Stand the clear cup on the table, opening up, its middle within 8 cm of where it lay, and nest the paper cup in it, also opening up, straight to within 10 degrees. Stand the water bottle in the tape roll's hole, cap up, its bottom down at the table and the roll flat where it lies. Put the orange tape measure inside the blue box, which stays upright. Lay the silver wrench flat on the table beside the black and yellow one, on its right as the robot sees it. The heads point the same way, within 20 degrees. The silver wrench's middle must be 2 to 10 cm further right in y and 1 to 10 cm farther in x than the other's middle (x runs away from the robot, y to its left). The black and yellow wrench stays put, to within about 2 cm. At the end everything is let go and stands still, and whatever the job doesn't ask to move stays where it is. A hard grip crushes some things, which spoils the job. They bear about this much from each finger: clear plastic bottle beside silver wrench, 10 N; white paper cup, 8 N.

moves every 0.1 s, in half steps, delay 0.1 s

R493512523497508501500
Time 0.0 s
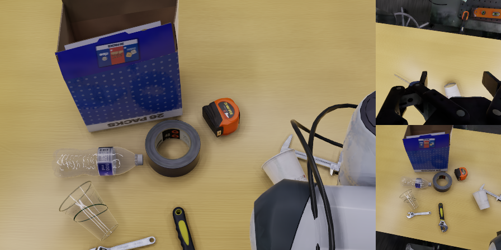C560 R562671300520598496403520488089e529611184

R486524547495518502500
R472544591488534506500
R461560628483546507500
R455572658480554510500
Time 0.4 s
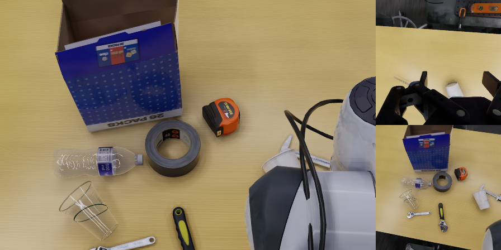C560 R560674305519598493402519497089e529608192

R457578674476558513500
R458582680475560515500
R459580682477560516500
R459578682479562516500
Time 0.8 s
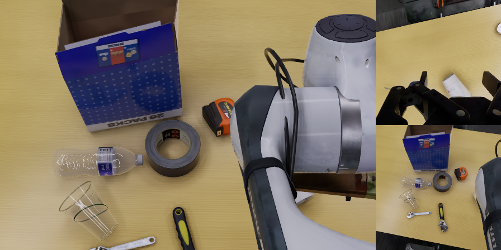C560 R553686327510598480404514523089e532601222

R457574679480562519500
R454572675480560519500
R454568671481560522500
R452568670481560522500
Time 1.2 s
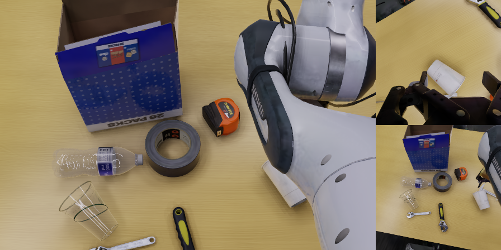C560 R546699352494596473414509550089e536606254

R452568670483560523500
R453570673484558524500
R453572673486558524500
R455570664488554525500
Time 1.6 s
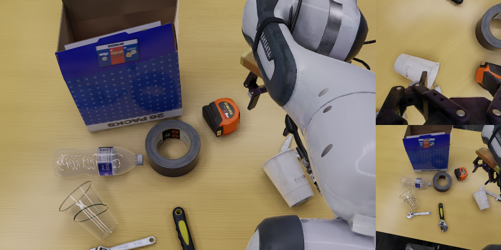C560 R539710376476593472431504573089e540620278

R456568656489552523500
R462564626491540520500
R466560599494532517500
R473552560494520513500
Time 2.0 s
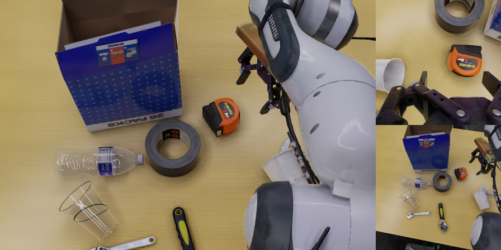C560 R533722396461589477450501587089e543639294

R478542532496512509500
R482526514497508507500
R486516507497506505500
R488504506498506504500
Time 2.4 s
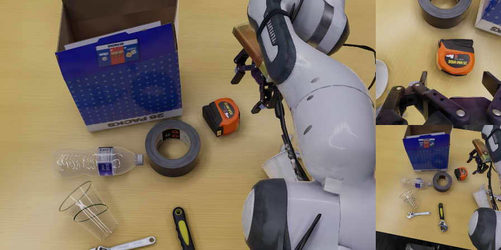C560 R530730401457587477454501589089e544649299

R491500505498506504500
R491498505498506504500
R491498505498506504500
R491498505500506504500
R491498505500504504500
R495500502
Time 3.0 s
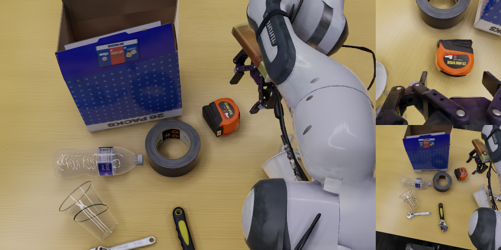C560 R530730401456587478456500590089e544649299

hold
hold
hold
hold
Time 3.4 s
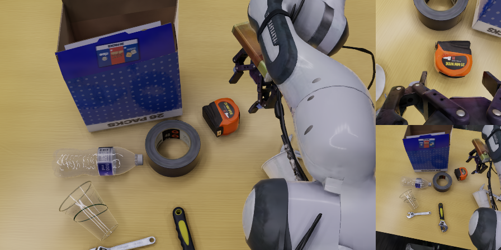C560 R529730402455587478456500590089e544649299

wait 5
R488516501
R475532501
R469548496
R466558488498498499500
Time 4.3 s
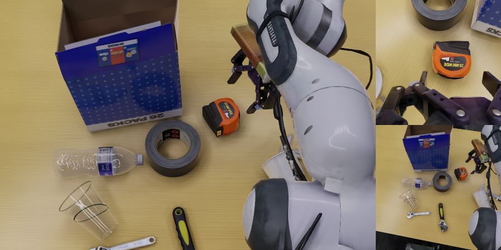C560 R528732402454586479457499590089e544650300

R470554484
R475544483
R485528486
R490516489
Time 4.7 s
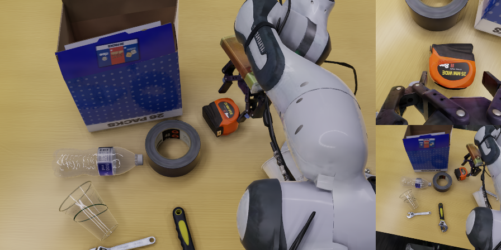C560 R523740401454586478457500590089e543651300

R496506489
R498502490
R500500491
R500498491
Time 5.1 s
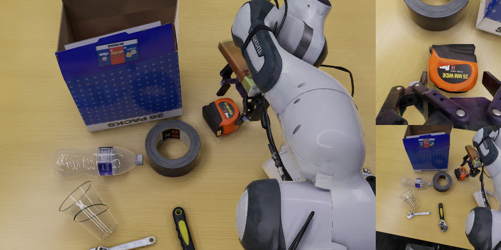C560 R522742401454586478457500590089e542651301

R498498490501496498460
R498498490501496498460
R498498490501496498460
R499496493501498498460
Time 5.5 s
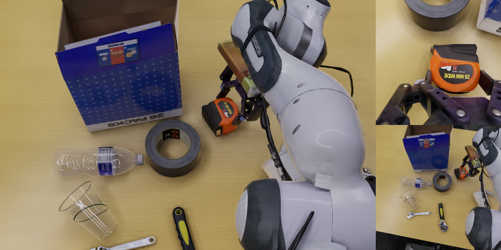C560 R522742401455586478457500590076e542651300

R501496494501498498460
R503496495500498500460
R504496495500498500460
R505496498
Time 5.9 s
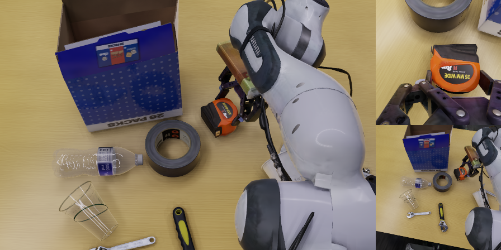C560 R522742400455586478456500590075e542650300

R504496500
R502496501
R502496501
R500496500
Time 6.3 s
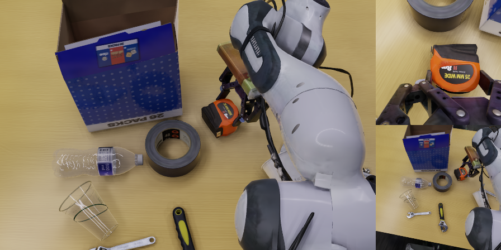C560 R522742400455587478455500589075e542649300

R500496500
R499496502
R499496502
R497496501
R497496501
R497496501
R499466502
R501436503
R504382502501498498490
R505340504501494494490
R504314502508482484490
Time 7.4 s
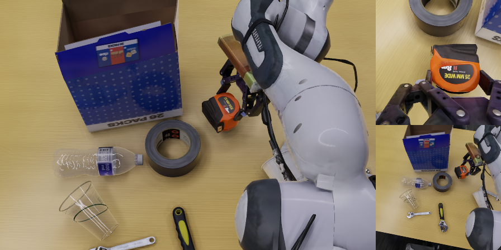C560 R522733400455586478454499589075e541646298

R502306501512470475490
R498312499519458465490
R496318500523450460490
R496326503529446458490
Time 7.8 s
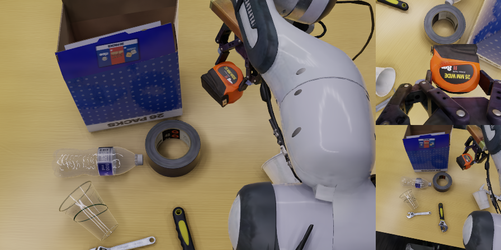C560 R521702399467592478440498580075e538639295

R500328504532444460490
R500328504538440463490
R499326502541438466490
R485328495546436469490
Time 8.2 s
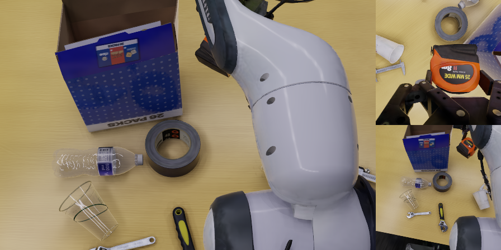C560 R517673398489599489418498557075e530632290

R469332490551432471490
R436366476554430475490
R447422472540450481490
R422450454540448481490
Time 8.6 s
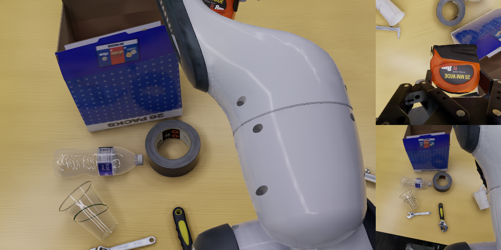C560 R509646397499599513404496526075e526619276

R402490446543446485490
R376512440546444487490
R381534434543450489490
R399554434536456490490
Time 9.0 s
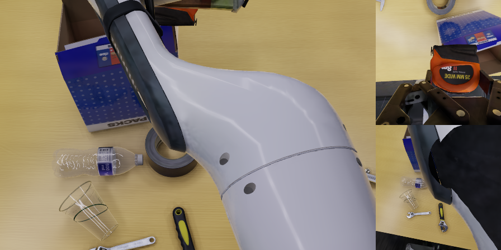C560 R491640391495594534400495500075e526607257

R435558451530464492490
R461550470527472495490
R477534487521480497490
R482518496519484498490
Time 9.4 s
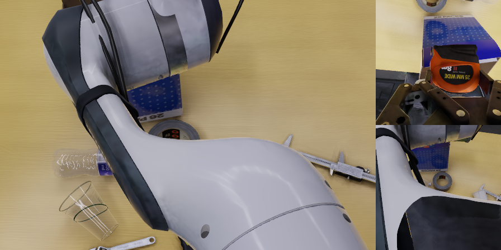C560 R480649383491590543402498482075e527602243

R484502501513490500490
R484490506512492499490
R482484509509494500490
R483480512509494500490
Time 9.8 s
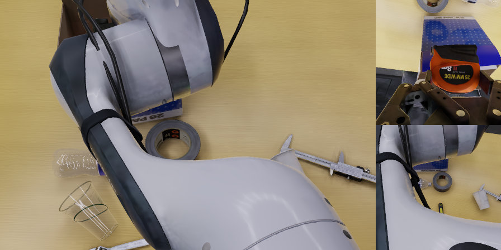C560 R480652382490589545402499479075e527601239

R482482514509494500490
R482482514509494500490
R485486513506496501490
R491490509
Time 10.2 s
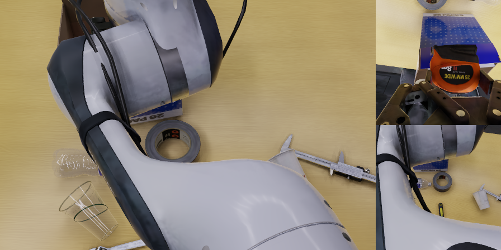C560 R478651382489587547403500478075e527601239

R498494508
R503496508
R504498506
R502498505
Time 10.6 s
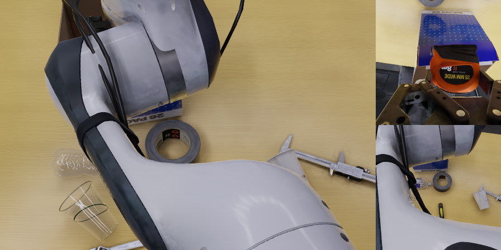C560 R478650383488587548403500477075e527601239

R498498504
R496498503
R496498503
R498500504
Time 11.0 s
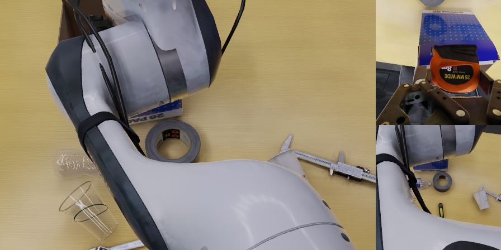C560 R478650383488587549403500477075e527601239

hold
R498502504
R499504502
hold
hold
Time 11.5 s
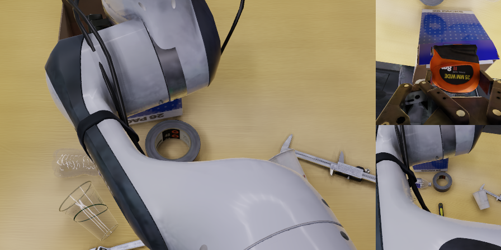C560 R478650383488587549403500477075e527601239

hold
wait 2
R495498529503500499490
R488498558504500500490
R478500607508500502490
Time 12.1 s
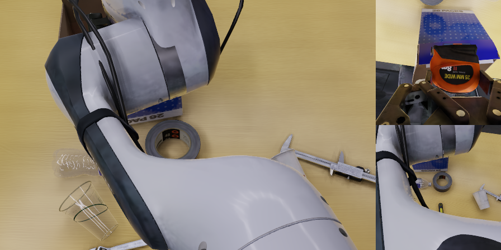C560 R477650384488586549403499477075e527602241

R469502647513500502490
R465504674515500501490
R462506686517500501490
R468536655513500502490
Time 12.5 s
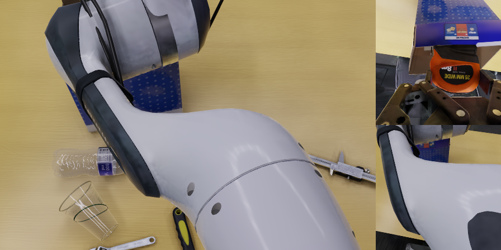C560 R474650401487584552403499476075e524606254

R474562619509500500490
R484590566504500497490
R492602527500500496490
R506584469
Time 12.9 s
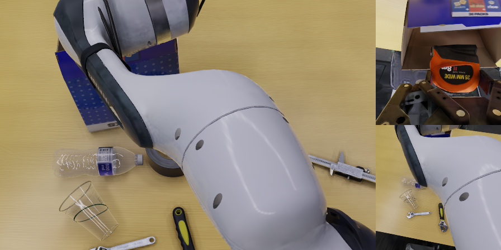C560 R470660417485583554403499476075e521613269

R517564424
R529544388502502496490
R539530359
R536518382497504496490
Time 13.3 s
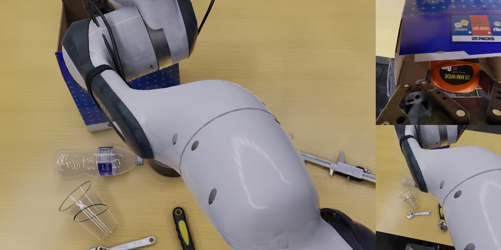C560 R470672413485584553403499475075e522613268

R529512412495504496490
R511510485487502494490
R494512546480502495490
R483528587474502494490
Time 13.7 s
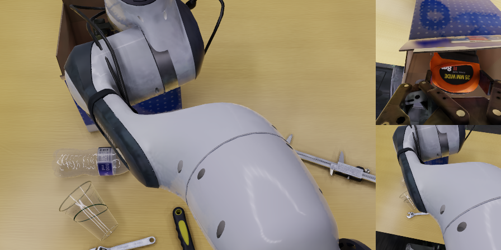C560 R473673404488586549403500476075e523609262

R469540616472500493490
R469594598468498493490
R469640574466498493490
R477672540464498492490
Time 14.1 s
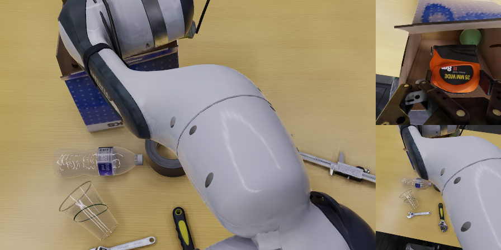C560 R473680414492593535403500477075e519620277

R482686514462496491490
R487666500469496492490
R487644494475496492490
R489612495483498494490
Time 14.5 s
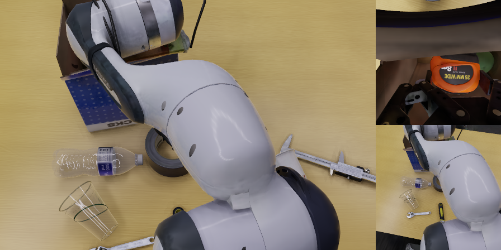C560 R472707416496598517403500477075e516635290

R500500500500500500490
R500500500
R496500498
R493502497
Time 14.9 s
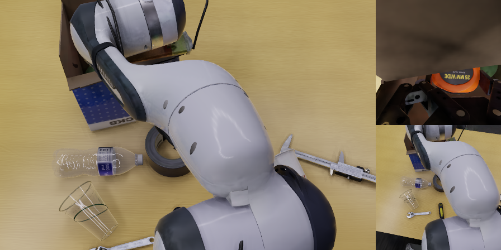C560 R474709417496599516402500478075e516637292

R491504496
R492504494
R494504495
R495502496
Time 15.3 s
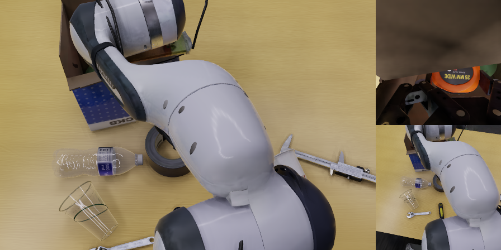C560 R473709417496599515403499478075e516638292

hold
hold
hold
hold
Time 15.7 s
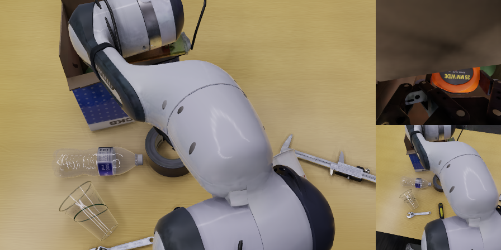C560 R473709416496599515403499477075e515638292

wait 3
R500500504493496497490
R495502511486490493490
R490518515487490494490
R489536523493492497490
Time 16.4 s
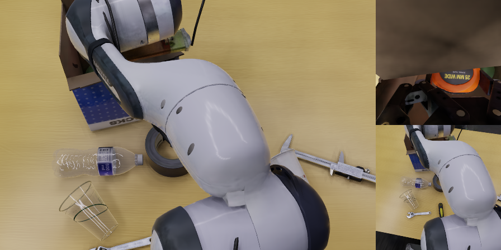C560 R473708414497600510403500474075e514641294

R491556523
R498562519
R503558512
R503548512
